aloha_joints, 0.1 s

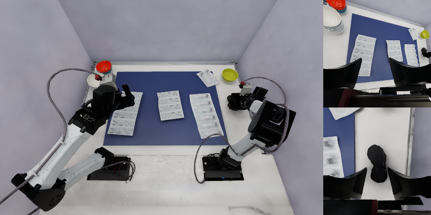R joints -31 100 50 -1 -23 -24, 361 -453 34, 69 5 -73, 4 -100 -3, 70. L joints -29 51 55 -36 -20 -29, 267 203 254, 85 -10 -51, 5 -96 26, 90. Camera -113 14 851, 48 0 -88, 0 -100 0
[-0.508, 0.898, 0.963, -0.634, -0.348, -0.512, 1.00, -0.533, 1.740, 0.870, -0.026, -0.400, -0.419, 0.78]

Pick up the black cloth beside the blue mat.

[-0.508, 0.898, 0.963, -0.634, -0.348, -0.512, 1.00, -0.533, 1.779, 0.850, 0.065, -0.382, -0.413, 0.71]
